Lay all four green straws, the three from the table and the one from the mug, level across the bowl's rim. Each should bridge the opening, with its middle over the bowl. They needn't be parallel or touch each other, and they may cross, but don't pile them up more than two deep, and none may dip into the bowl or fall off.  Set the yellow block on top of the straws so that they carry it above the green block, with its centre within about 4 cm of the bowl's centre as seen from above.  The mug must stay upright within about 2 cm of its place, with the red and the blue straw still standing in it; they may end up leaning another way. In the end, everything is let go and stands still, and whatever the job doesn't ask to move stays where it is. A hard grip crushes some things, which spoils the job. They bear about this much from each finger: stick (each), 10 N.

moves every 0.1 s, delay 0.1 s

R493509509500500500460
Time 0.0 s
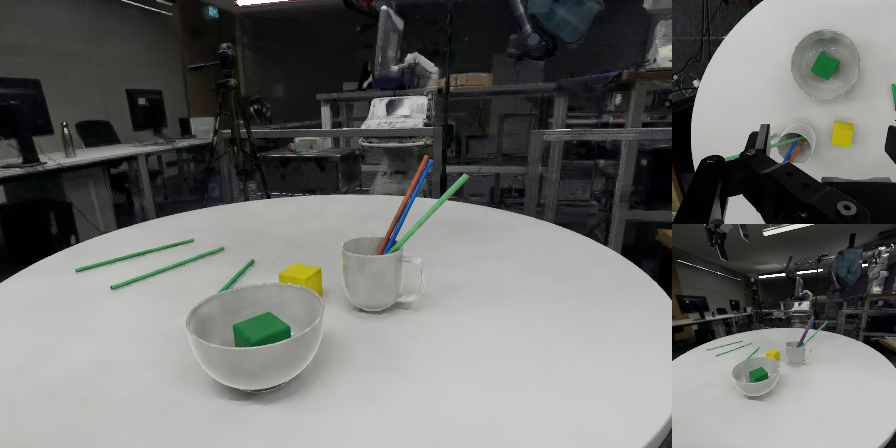C516 R469474361524596484414529542087e383408274

R485518519500500500460
R473534534500500500460
R464546545501501500460
R458555551502503502465
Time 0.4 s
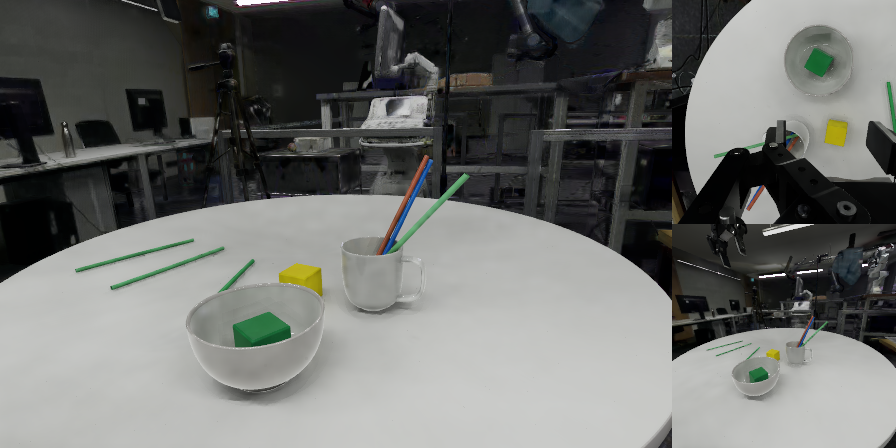C516 R465478367525595484414530541060e384408276

R456558553503505504475
R456558553504507505484
R457557553505509506494
R457556553505510507500
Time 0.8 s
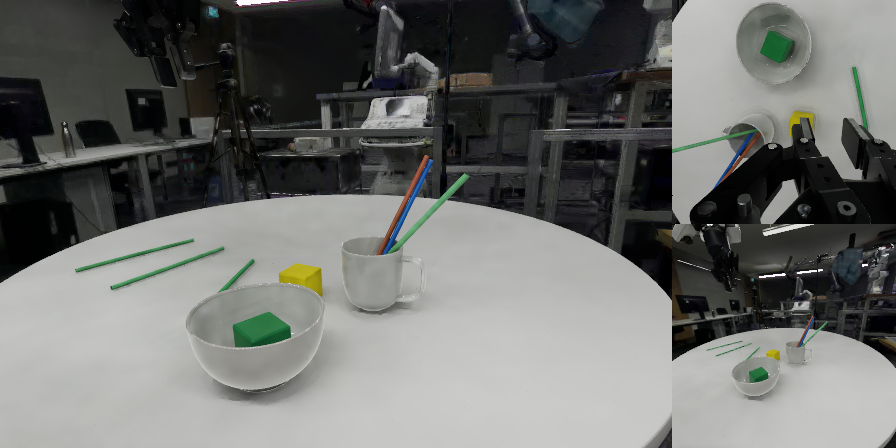C516 R451495383522596485414527544029e388407285

R456555553505510507500
R456554554505510507500
R456553557506511507500
R457552558506511507500
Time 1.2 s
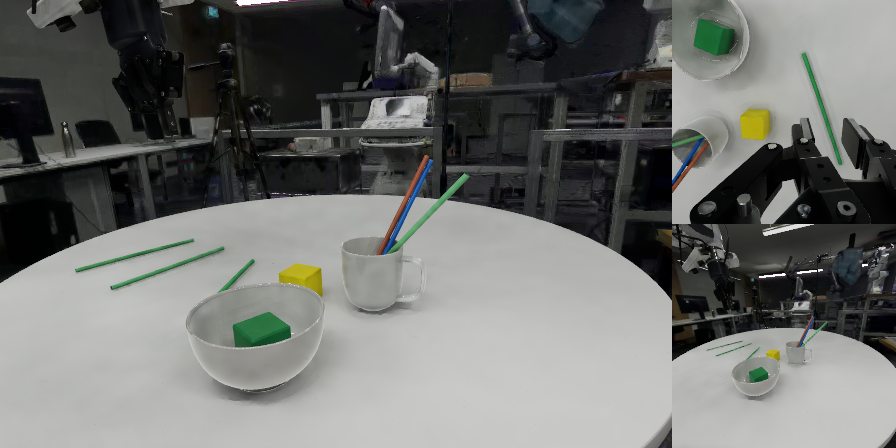C516 R438512399516598488417519552029e393408298

R457552559506511507500
R457552559505511507500
R456553559505510507500
R456553560505510507500
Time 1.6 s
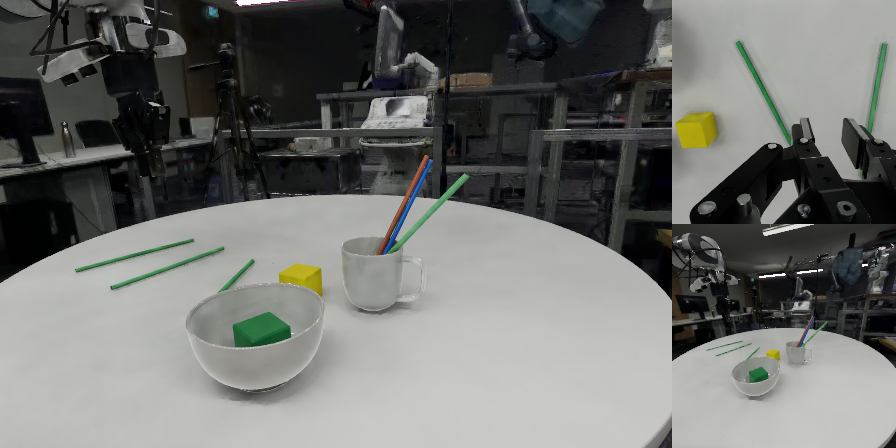C516 R425527415509599493421512560029e398412312

R456553560505510507500
R456553561504509507500
R457553561504509506500
R458553560503507505500
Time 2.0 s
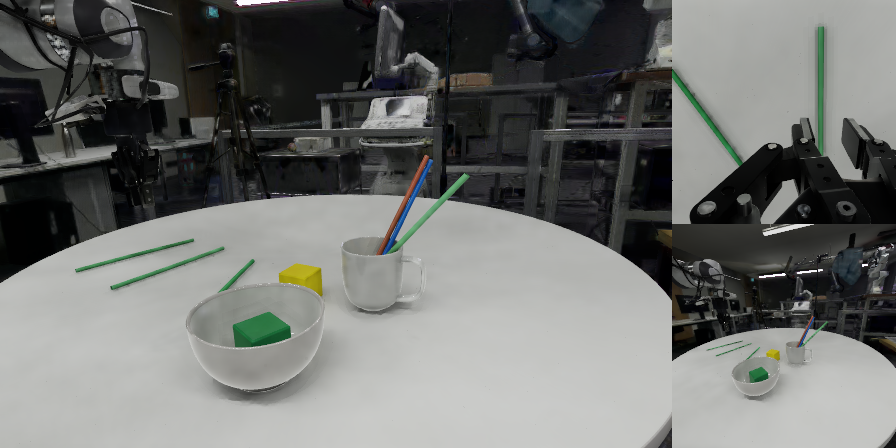C516 R411543432503600498425504566029e401420328

R460552559502506503500
R465548554501504502500
R470545551
R478538544
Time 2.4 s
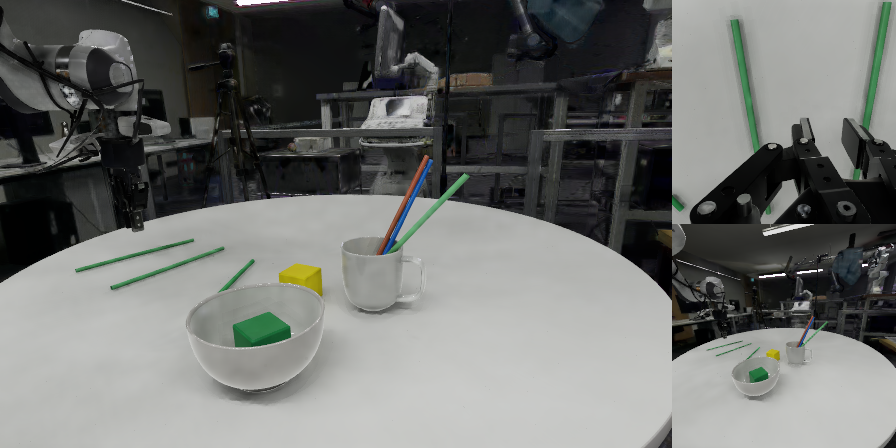C516 R397558447498600499428499570029e402432344

R484533538
R490526529
R495521522500502497500
R500513513500501497500
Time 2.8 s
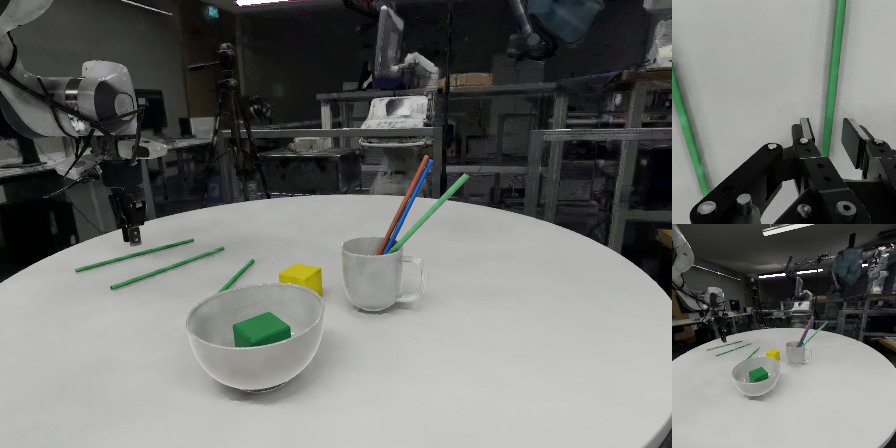C516 R390568457497600500429498570029e400443353

R503506507500501497500
R504502503
R505499501
R505499500
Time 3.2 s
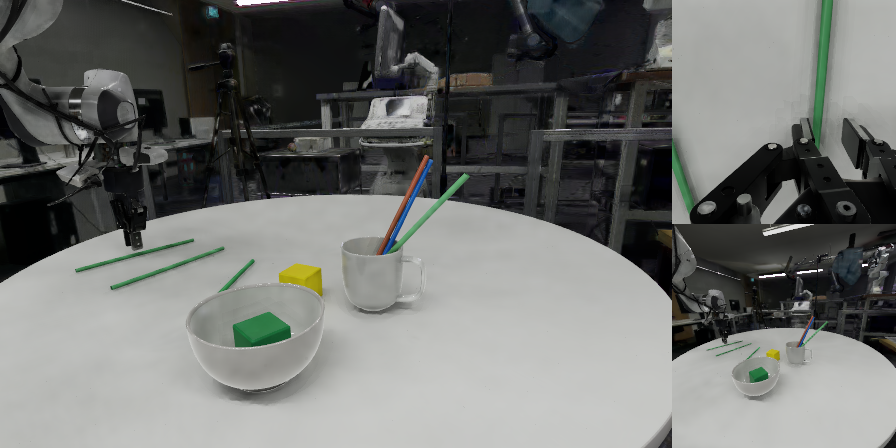C516 R389570460498600501428498570029e399446355

R505500499
R503500498
R502500498
R501500498
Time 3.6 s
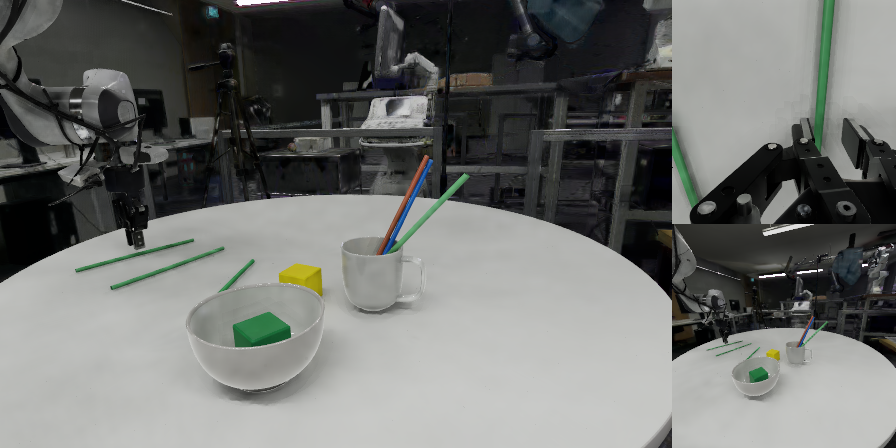C516 R390570460500600501429499570029e399446355

R501500498
R500500498
hold
hold
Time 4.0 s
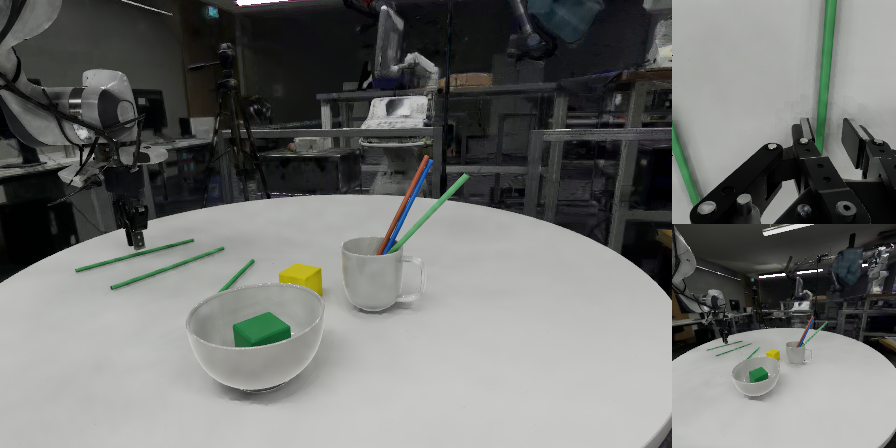C516 R390570459500600501429500571029e399446355

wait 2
R500503500
R500508500
R500511500
R500513500
R500511502
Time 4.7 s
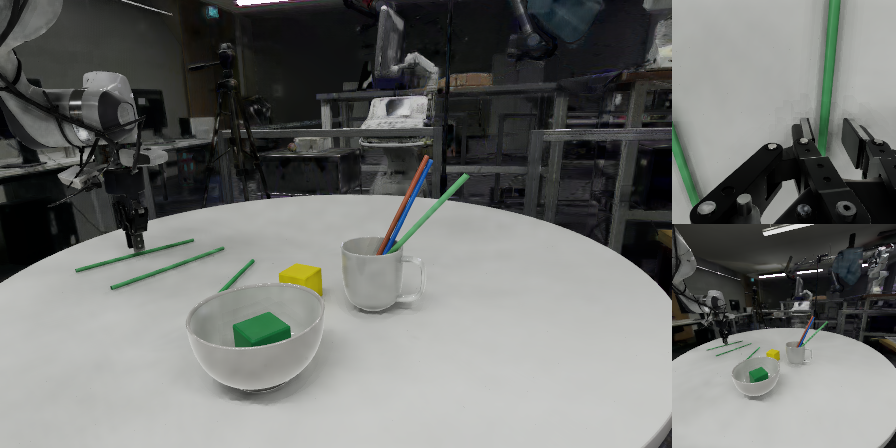C516 R390572459500600500429500571029e399447356

R500508503
R500506504
R500505505
R499505505502500501478
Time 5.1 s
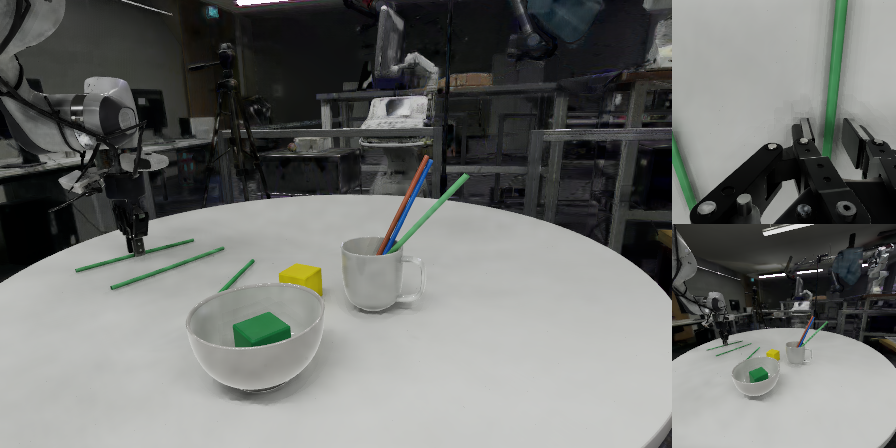C516 R390574458500600499429501571029e399448356

R499506505502500501478
R499505505502500501481
R499504505502500500491
R499503505
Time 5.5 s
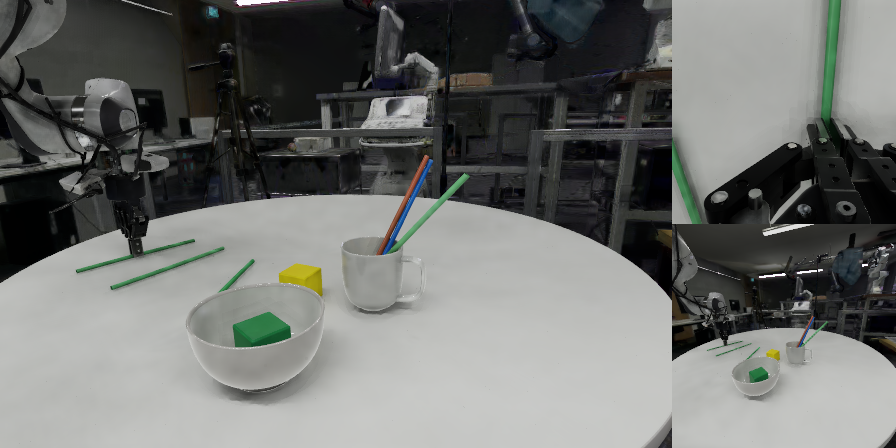C516 R390574458500600498429501571007e399448357

R499503504
R499503504
R500503504
R500503503
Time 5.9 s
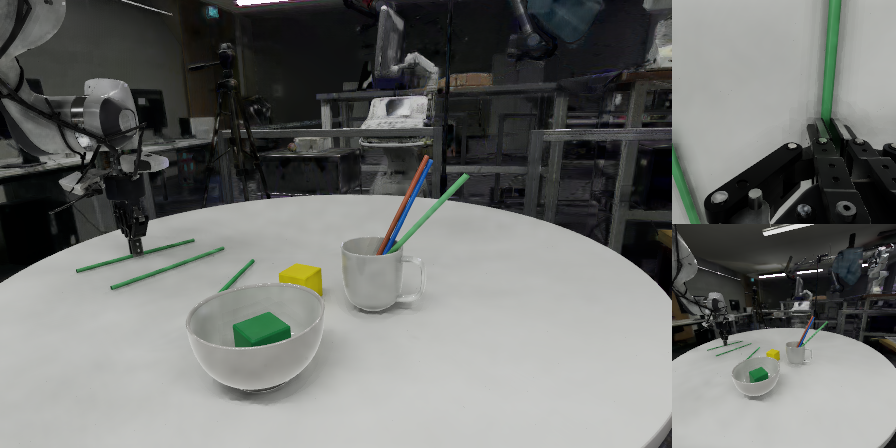C516 R390575459500600499429501571007e399449357

R500503502
R500503501
R500502498
R500496496
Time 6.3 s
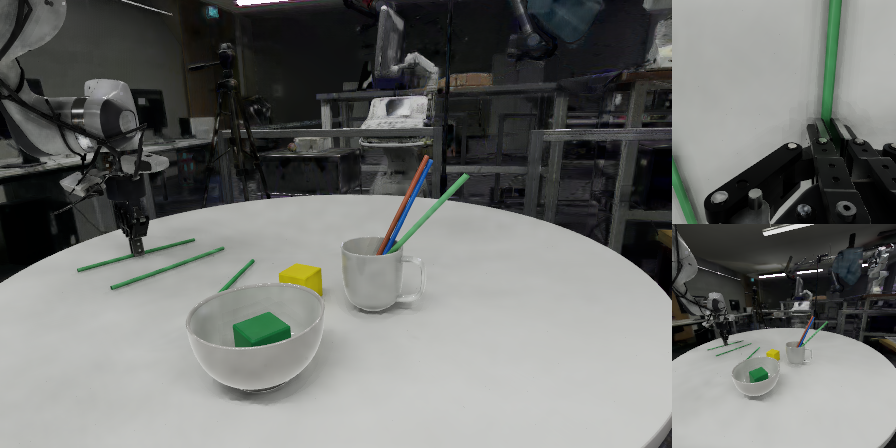C516 R390575460500600500429500571007e399449357

R500481492
R500467489
R500452489
R500441487
R499443483
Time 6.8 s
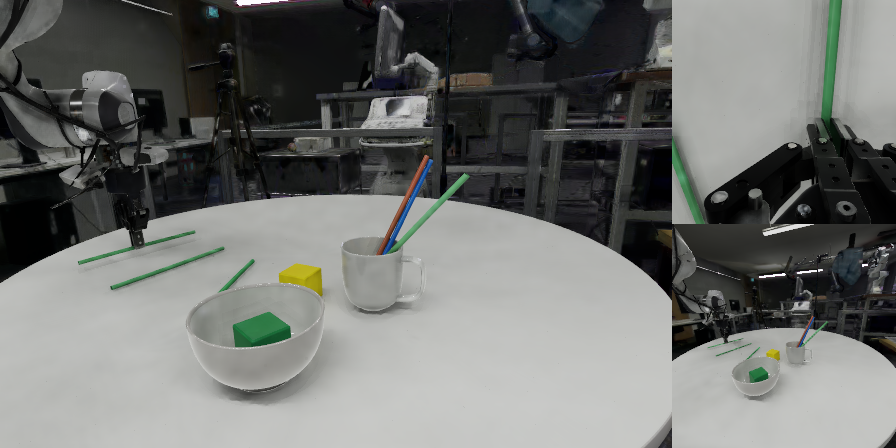C516 R391569461501600503429499570007e398446355

R498449481496500502500
R496466480496500502500
R496481480496501503500
R495492481496501504500
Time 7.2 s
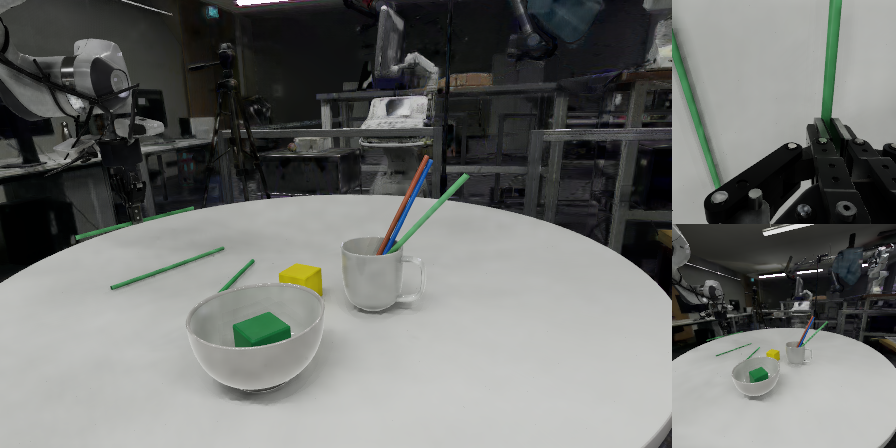C516 R391557462503600503429500570007e398440351

R495497482496501504500
R500500500500500500500
R500500500
hold
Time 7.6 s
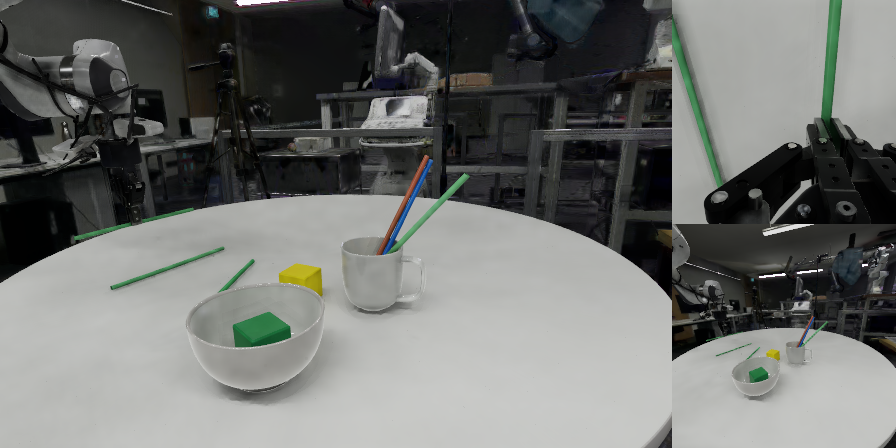C516 R392558461503600503429500570007e398440351

hold
R500497499
R500496499
R500495499
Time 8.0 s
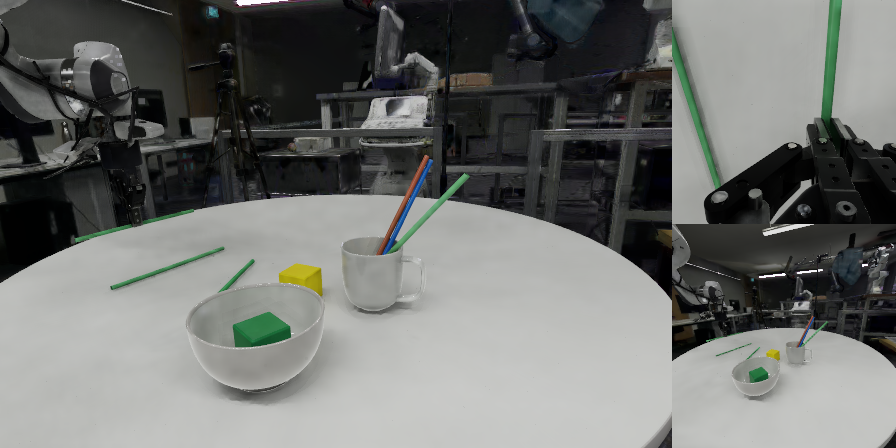C516 R392558461503600503429500570007e398440351

R500495499
R500496499
R500496498
R500497497
R500498497
R500499497
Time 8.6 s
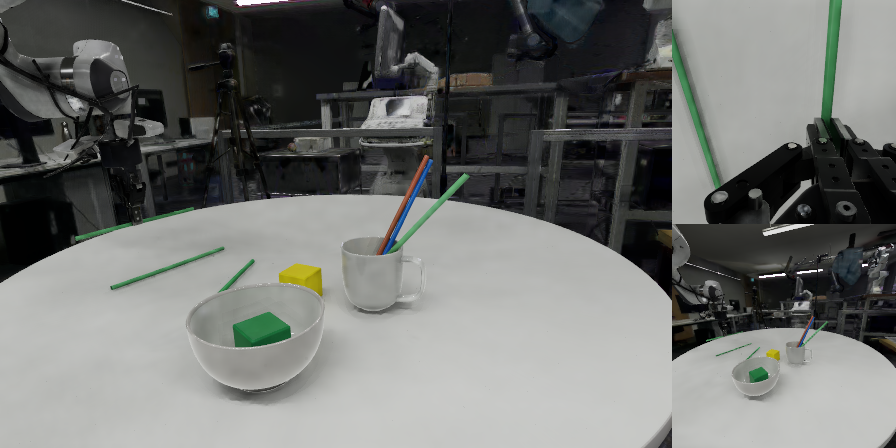C516 R391558461503600504429499570007e398440351

R500500496
R500500496
R500500496
R500500496
R500500497
R500500497
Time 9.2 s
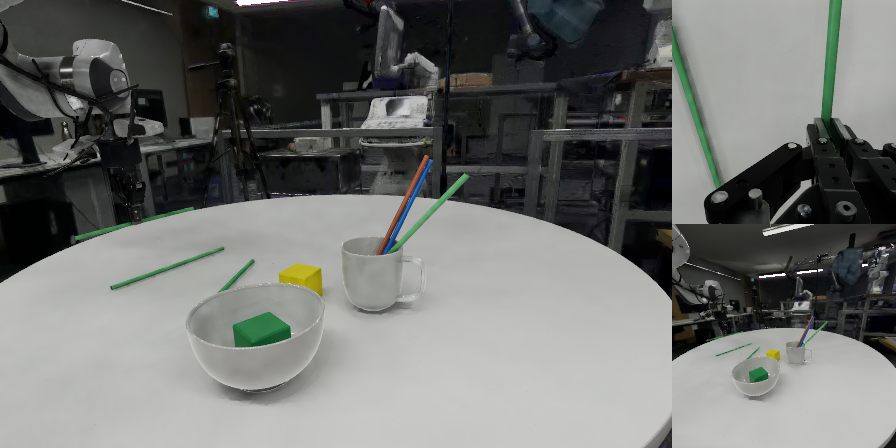C516 R391557461503600504429500570007e398440351

hold
hold
hold
hold
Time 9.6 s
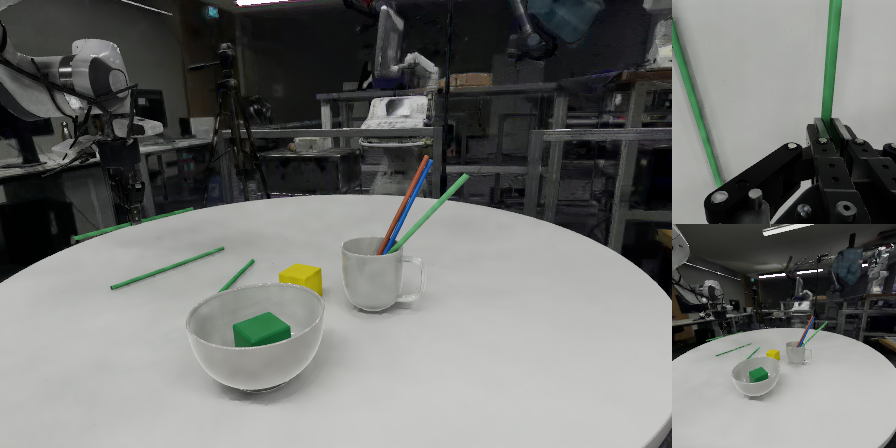C516 R391557460503600503429500570007e398439351

hold
R509498489499501500500
R518495478
R533494460499504501500
R543493447500506501500
R549492439501507502500
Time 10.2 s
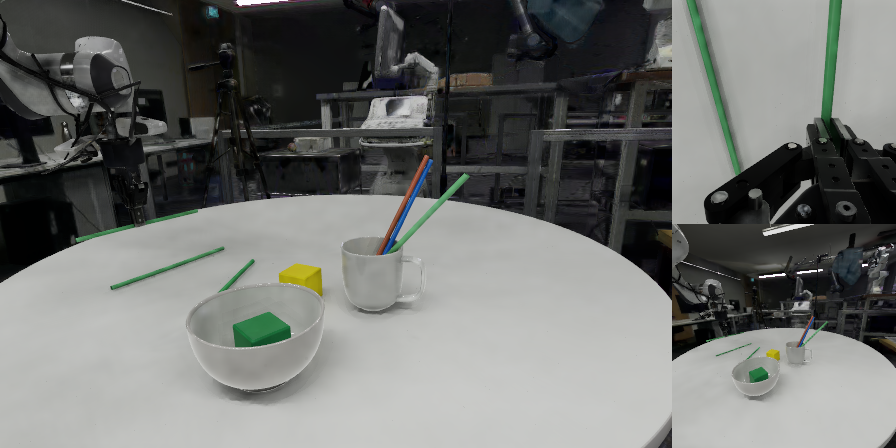C516 R397557454504600500431503572007e399436347

R549492434502507503500
R546492432503507504500
R545492432503507504500
R544491433503506503500
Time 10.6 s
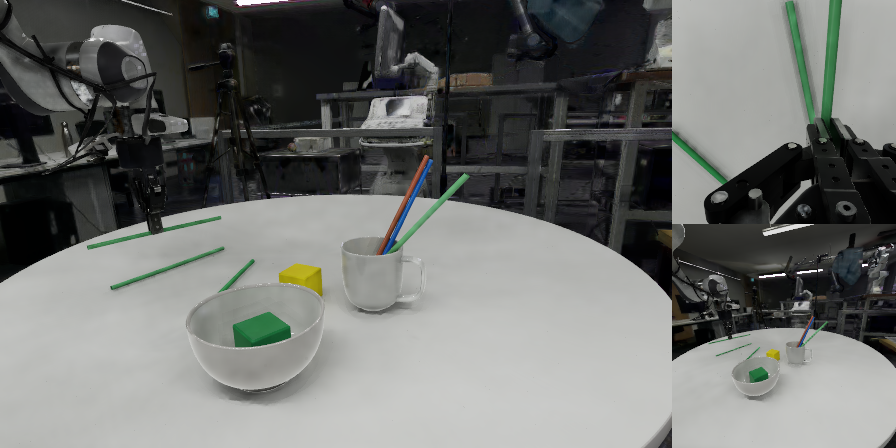C516 R415556435504600498438504578007e403426336

R544491435504506503500
R544490437504505503500
R545490438504505503500
R546489440504505502500
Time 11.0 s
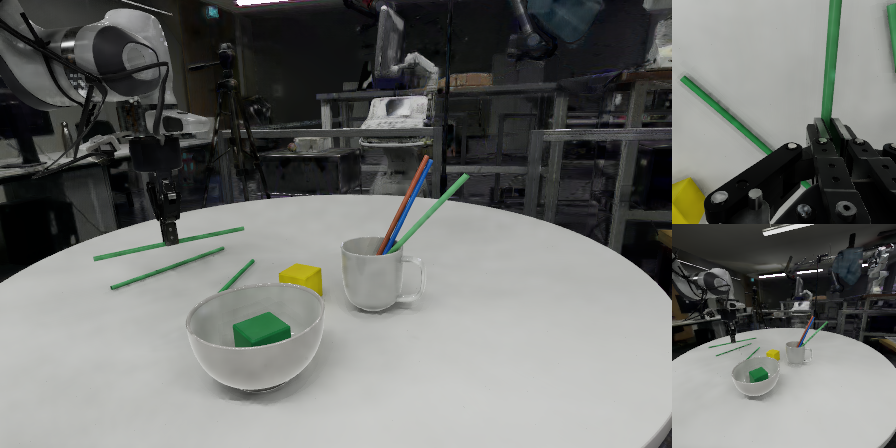C516 R430555413503600497444504583007e405418324

R546489442505505502500
R546489443505504502500
R547489444505504502500
R546489448505503501500
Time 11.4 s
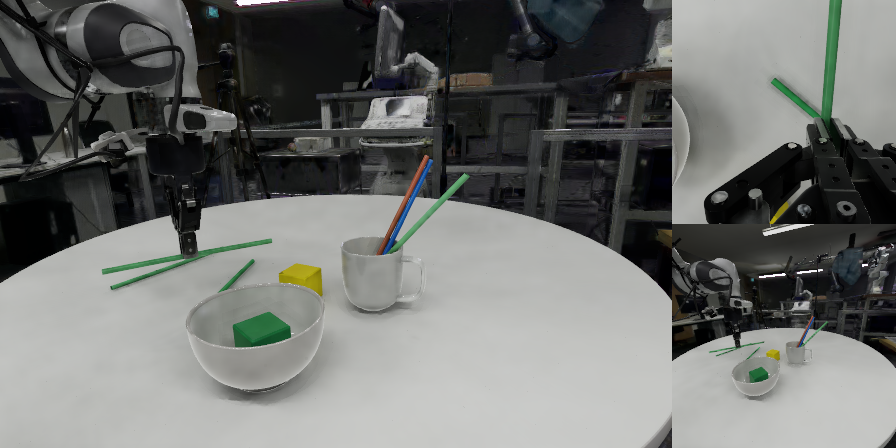C516 R445553392501600496451504587007e405413313

R545489451505503500500
R543490459505501500500
R542491465505500500500
R538492472506499500500
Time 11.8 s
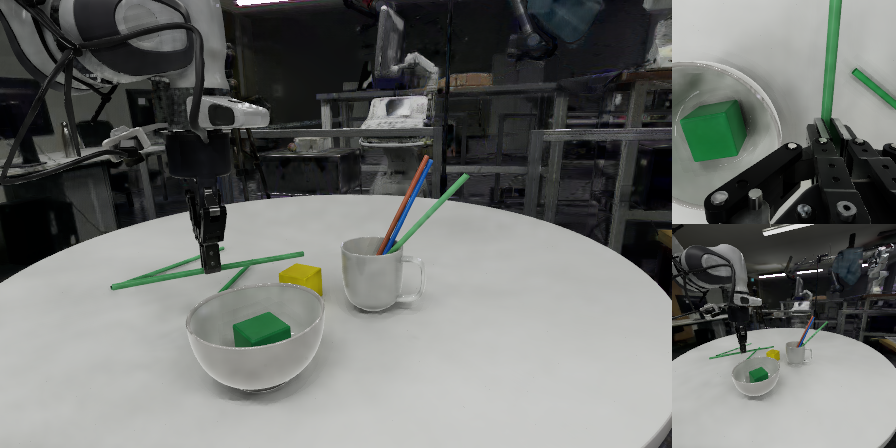C516 R459552374500600495455504589007e405410305

R534494477505498499500
R527499484505498499500
R522503491505498499500
R514506498505498499500
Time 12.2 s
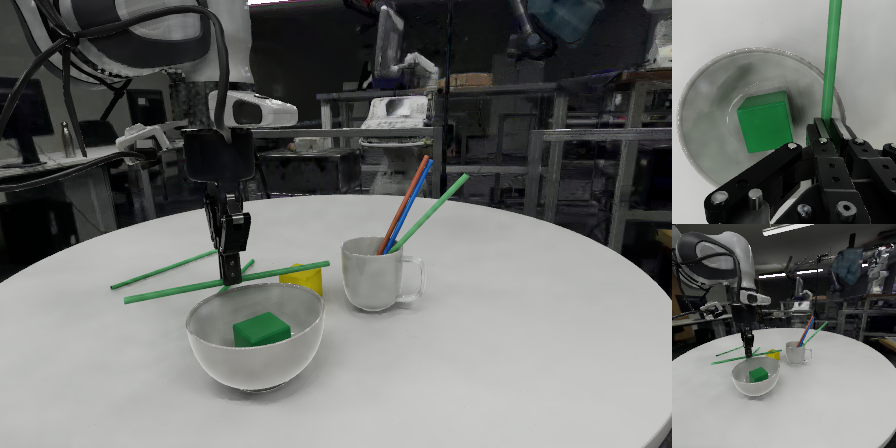C516 R467551364499600496455503589007e405410302

R509508503505498499500
R508506507504498499500
R509504509504498499500
R510502511504498498500
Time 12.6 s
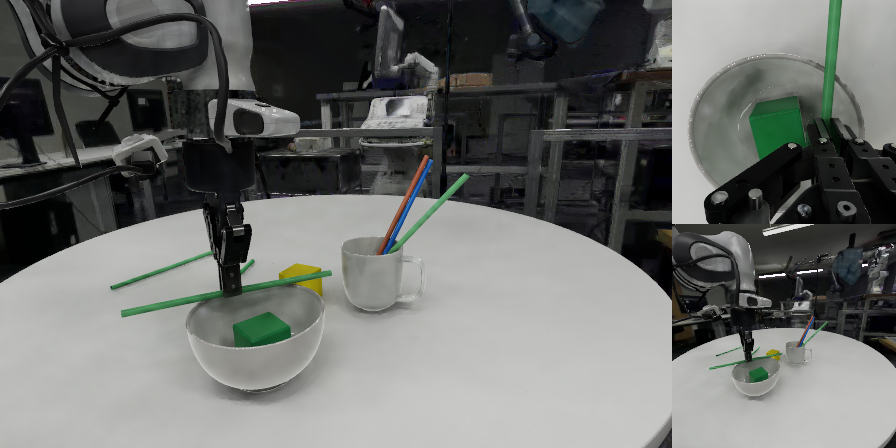C516 R468553361499600496455503589007e406410301

R511501512504498498500
R511501512504498498500
R511501512504498499500
R509501510503499499500
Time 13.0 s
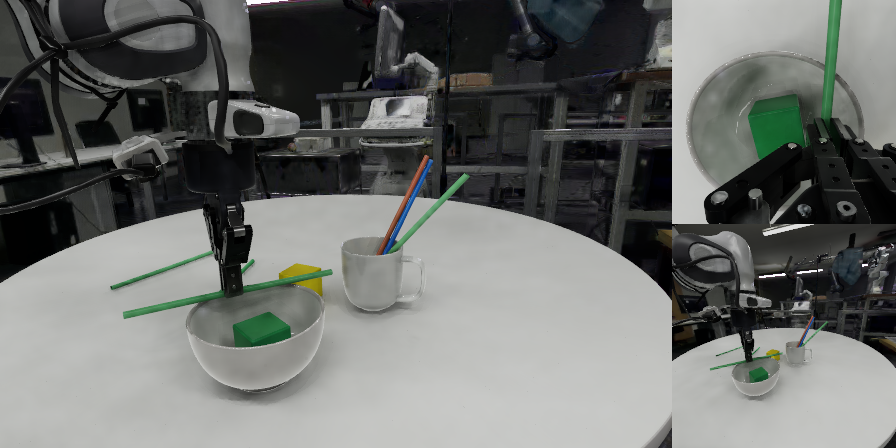C516 R468553361500600498455502589007e406410301

R508501507
R506500506
R503500504
R501500503
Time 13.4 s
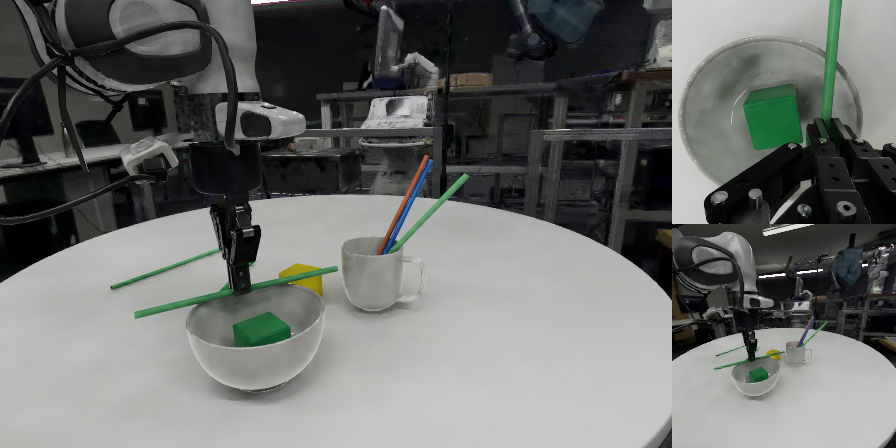C516 R470554363500600500454500589007e407410302

hold
hold
hold
hold
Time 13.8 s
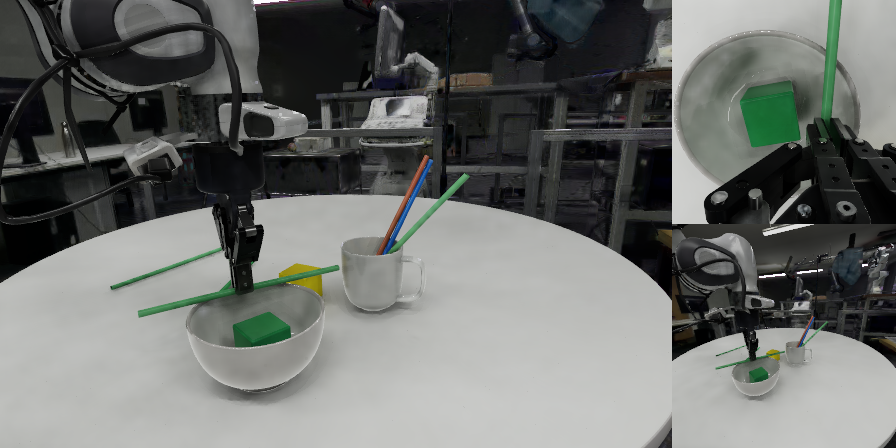C516 R470554364500600500454500589007e407410303

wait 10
R499499499500500500506
R499499499500500500506
R499499499500500500505
hold
R498489500
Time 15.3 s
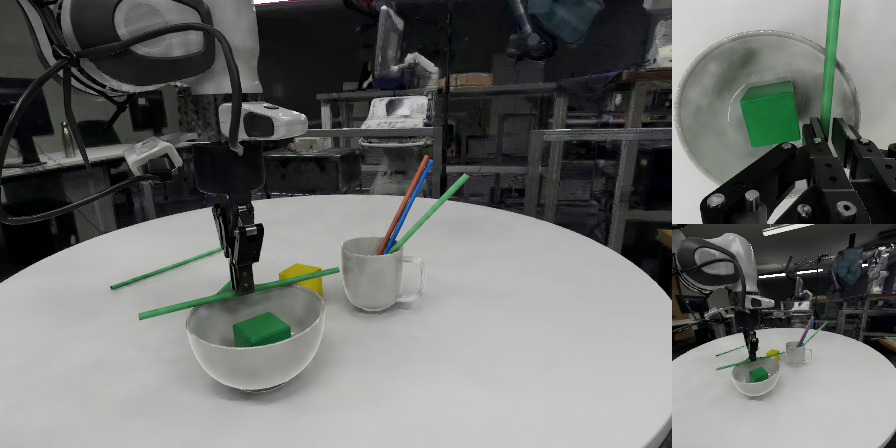C516 R470554364500600500454500589013e407410303

R497478501
R482476518
R467477536
R453488553500500500516
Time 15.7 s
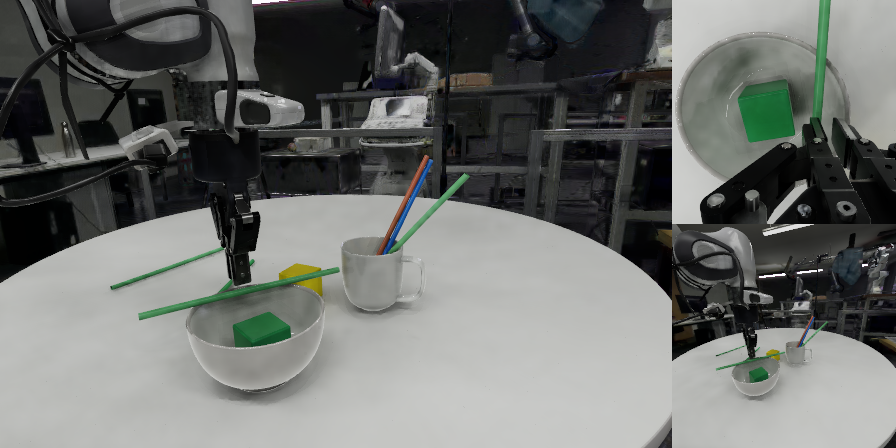C516 R468550366500600501453500588013e405410301

R445498564499500501516
R444508567499497501513
R447515569498495501500
R451521570498492501500
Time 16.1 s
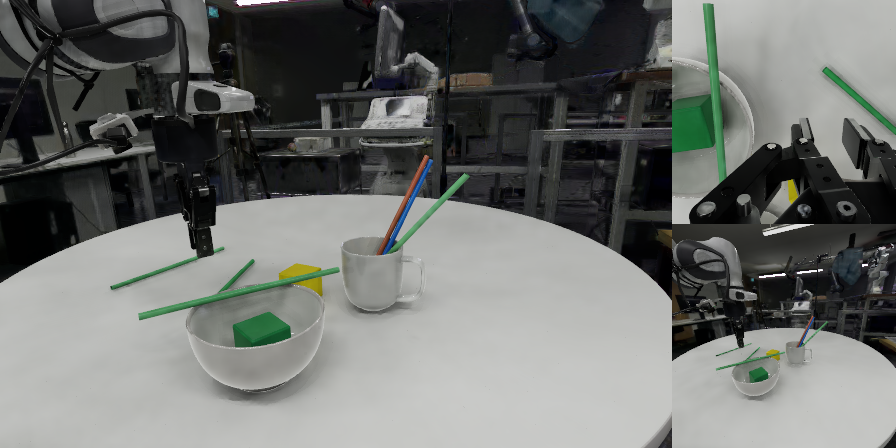C516 R451547384501600502451499587030e402410304

R454525572498491501500
R457528573498489500500
R459530574498487499500
R461532574498486499500
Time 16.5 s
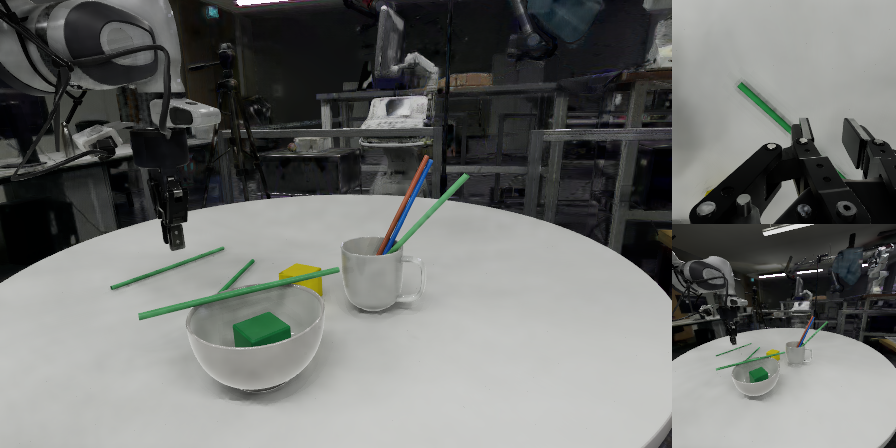C516 R434552403499600502441498581030e403414315

R463534573498485499500
R468535567498485499500
R472535561497486499500
R479534551497487498500
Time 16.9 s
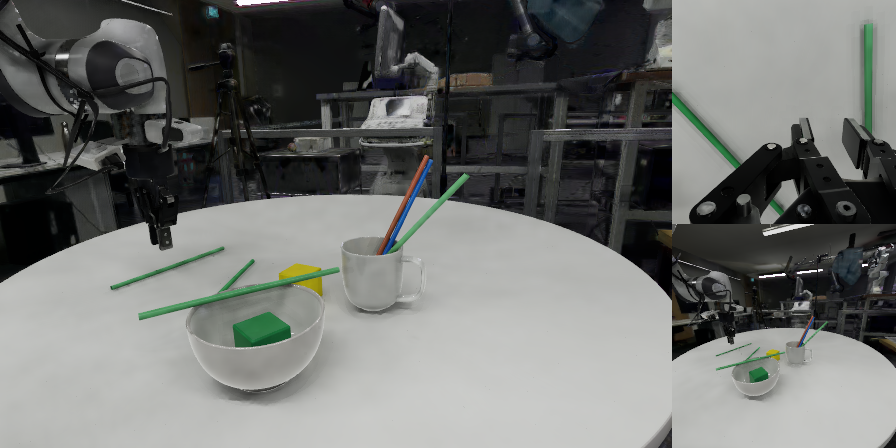C516 R420559423498600502429497571030e406421329

R484533543497488498500
R491531532498490498500
R496529522498492498500
R501522513498494498500
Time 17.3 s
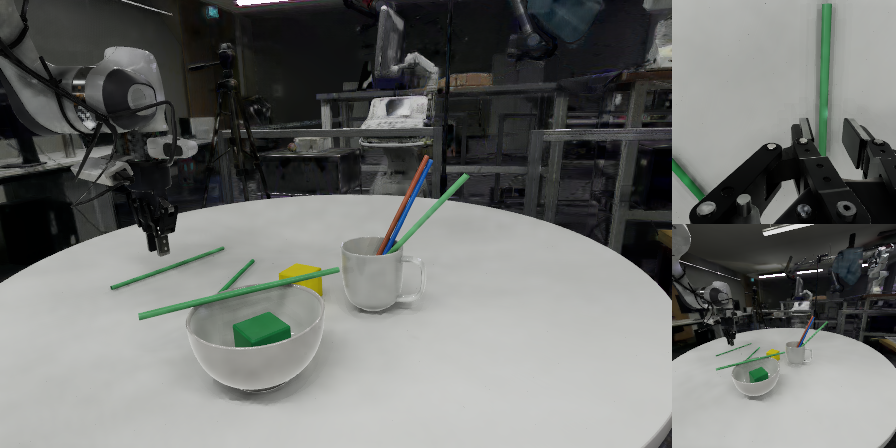C516 R414566434498600501423497564030e407429339

R503516508498496498500
R504511505498496498500
R503508504499497498500
R503507502498497497500
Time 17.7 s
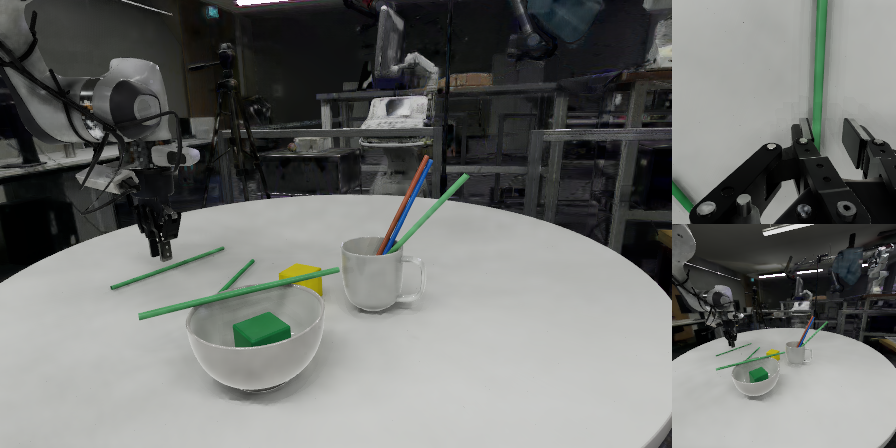C516 R414569436497600501422497562030e408432342

R503507501498497497500
R502507501498498498500
R502506501
R503504501
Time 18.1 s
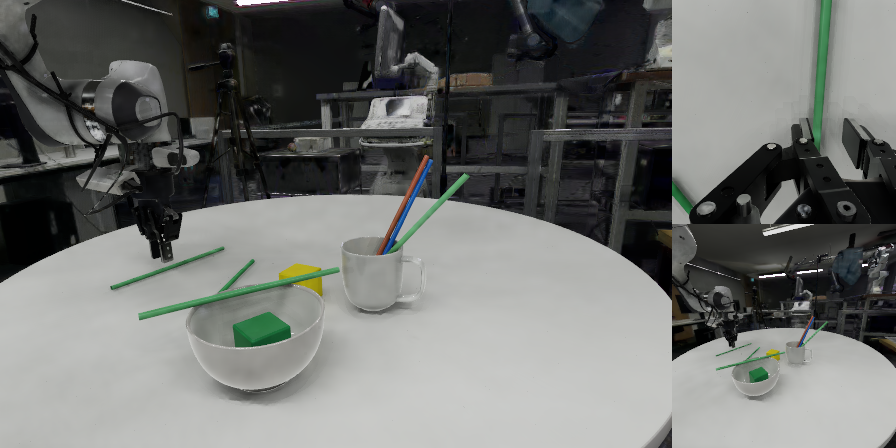C516 R414570437499600500420499560030e408433343

R502501500
hold
hold
hold
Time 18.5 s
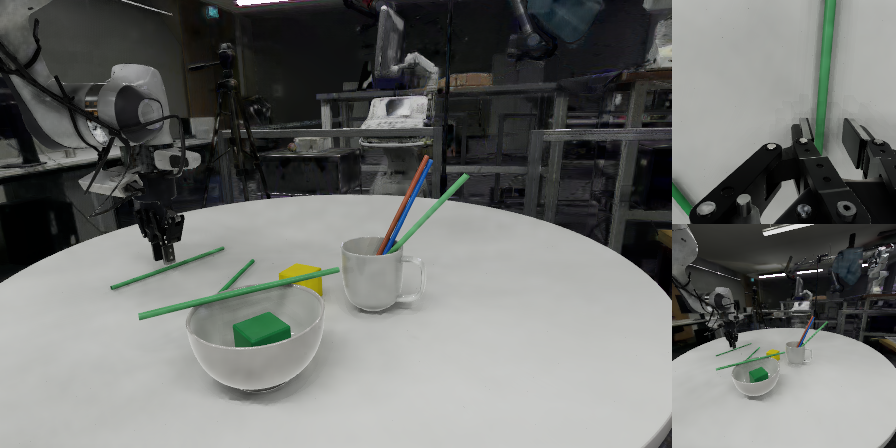C516 R414571437499600499420500560030e407434344

hold
hold
hold
hold
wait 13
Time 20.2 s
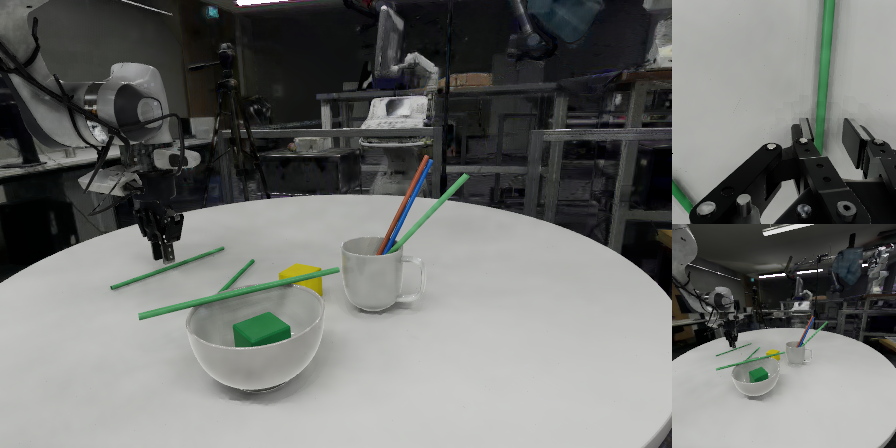C516 R414571437500600499420500560030e407433344

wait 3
R500503500
R500508499
R500511500501499500500
R501512501
R501512503
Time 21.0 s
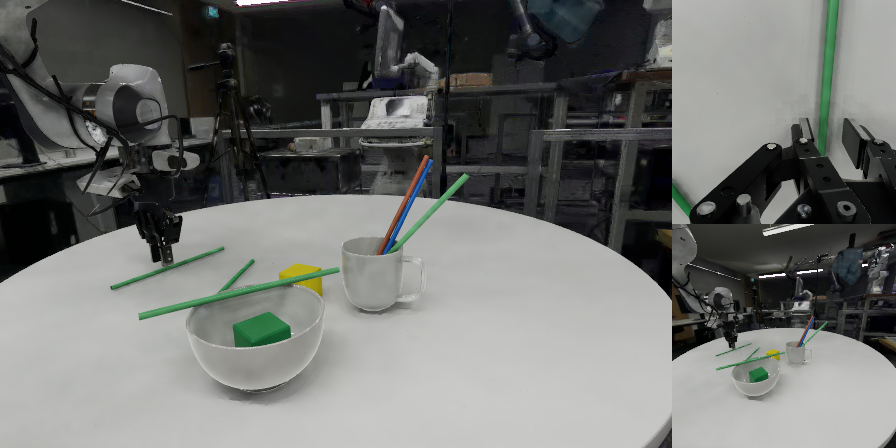C516 R414571435500600498420501560030e407433344

R501512505
R501511506
R502511507
R502511508502499500477
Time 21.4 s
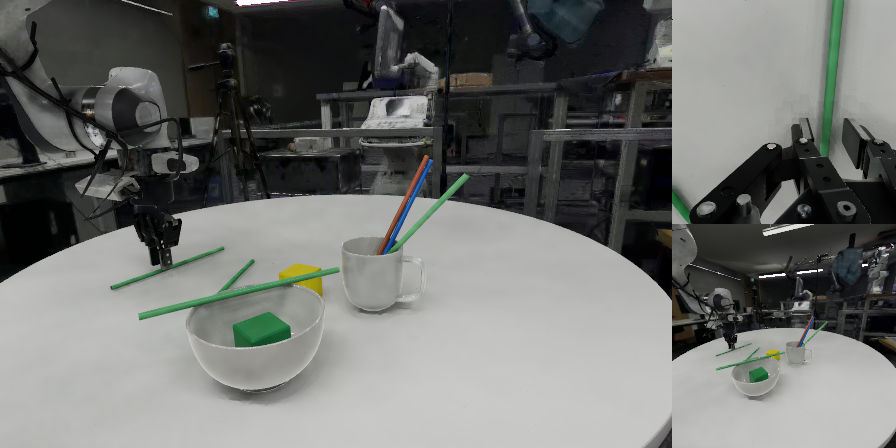C516 R414572434500600498420501560030e407433344

R502511508502499500477
R501511508502499500480
R501510509502500500490
R502509509
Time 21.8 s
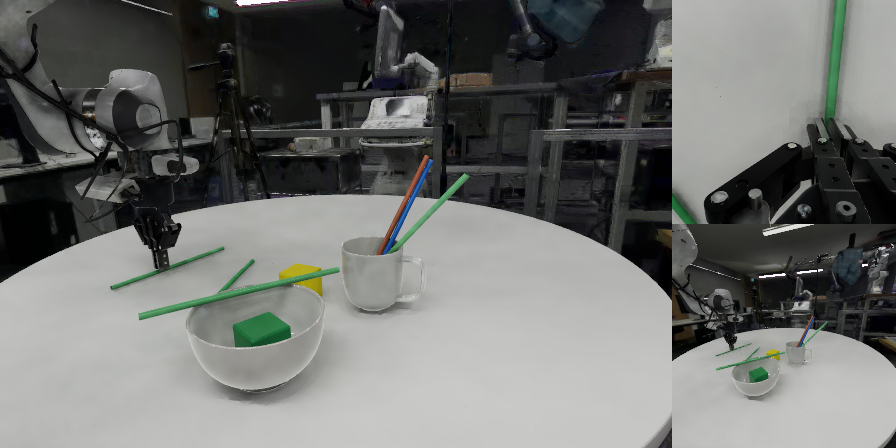C516 R414573434500600497420501560007e407434344

R502508509
R502508509
R502508509
R501508508
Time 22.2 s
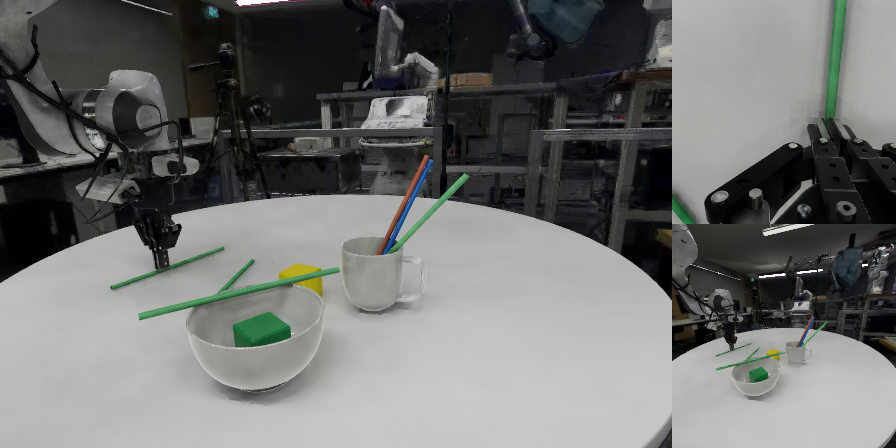C516 R414573435500600498420501560006e407434344

R501508507
R501507505
R500505502
R500498499
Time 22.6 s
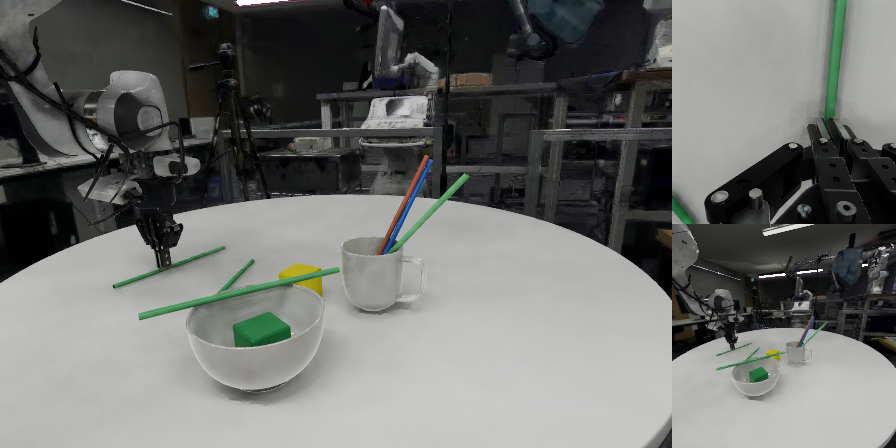C516 R414574436500600499420500560006e407434345

R499482495
R498467491
R498452491
R498441489
R496442486
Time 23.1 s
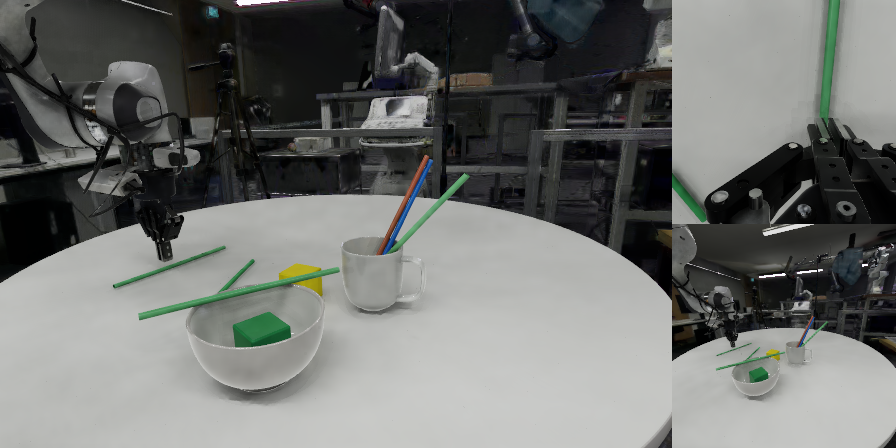C516 R415568438501600501420500560006e407432343

R495449484
R494465483498500503500
R494481483498500503500
R493492483497499503500
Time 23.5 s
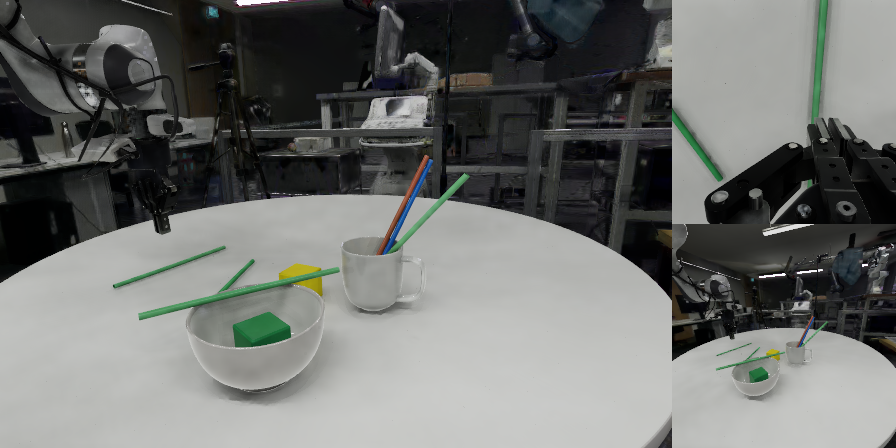C516 R416556438503600502420501560006e405427337

R493497484497499504500
R500500500500500500500
R500500500
hold
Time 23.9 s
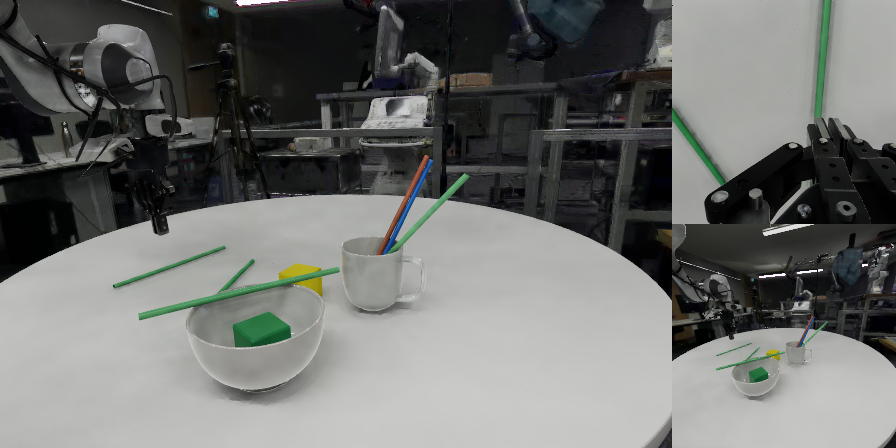C516 R415556437503600501420501560006e405426337

hold
R500497500
R500496500
R500496499
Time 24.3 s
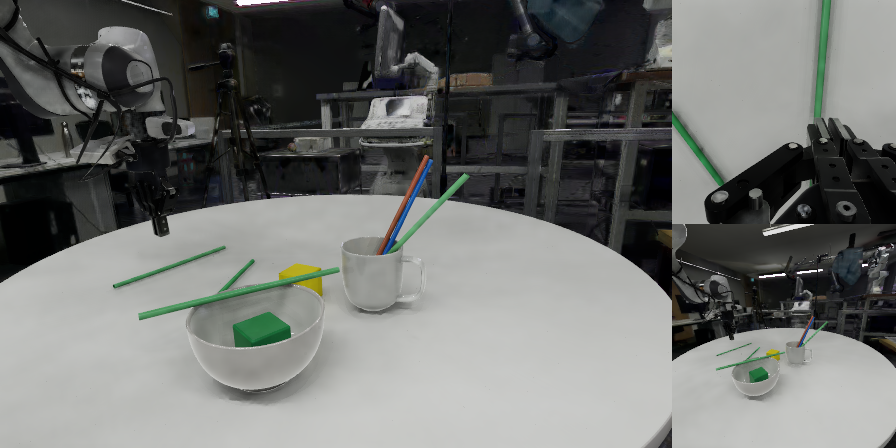C516 R415557437503600502420501560006e405426337

R500496499
R500496499
R500497499
R500497499
R500497498
R500498498
R500499498
R499500497
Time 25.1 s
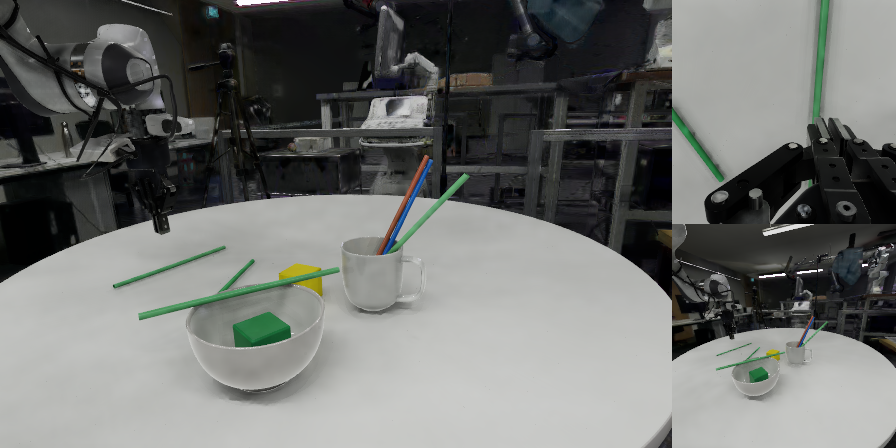C516 R416556438503600502420501560006e405426337

R499501497
R499501497
R499501497
R499501497
R499500497
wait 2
